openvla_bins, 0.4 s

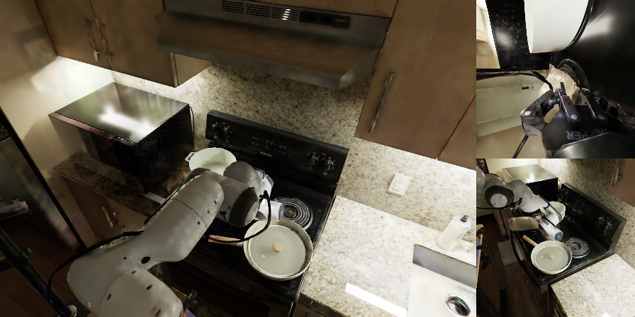R -102 218 1364, -81 -1 58, 34 80 49, 27. Camera 1097, 0 -76 -65

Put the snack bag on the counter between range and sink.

127 98 111 163 138 95 26
